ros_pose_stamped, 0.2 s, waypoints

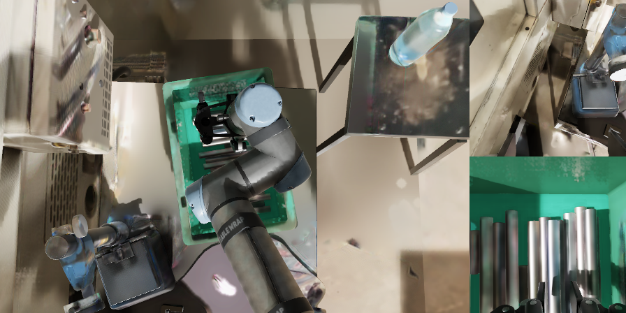R 751 -278 57, 11 16 -98, 98 -20 8, 28. L 363 225 427, 47 0 -88, 0 -100 0, 88. Camera 572 -242 1020, 11 -2 -99, -34 -94 -2
right_pose: {position: {x: 0.7509, y: -0.2782, z: 0.0571}, orientation: {x: -0.770, y: -0.631, z: -0.093, w: 0.025}}
right_gripper: {position: 0.0277}
left_pose: {position: {x: 0.3628, y: 0.2248, z: 0.4269}, orientation: {x: 0.970, y: 0.000, z: 0.244, w: 0.001}}
left_gripper: {position: 0.0876}

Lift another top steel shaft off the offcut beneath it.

right_pose: {position: {x: 0.7186, y: -0.2679, z: 0.0561}, orientation: {x: -0.770, y: -0.631, z: -0.087, w: 0.033}}
